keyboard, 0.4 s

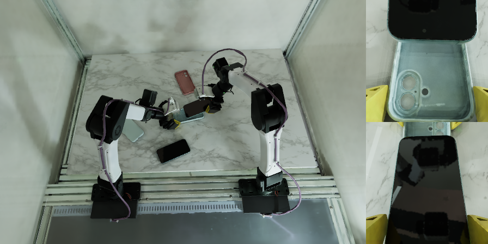R 86 909 563, -50 86 -9, -26 -6 96, 71. L -53 972 530, 77 62 19, 24 -1 -97, 75. Camera 985, -2 89 46, 100 2 0

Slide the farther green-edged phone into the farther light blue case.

R> a3 f23 s8 k1 x14 L> x6
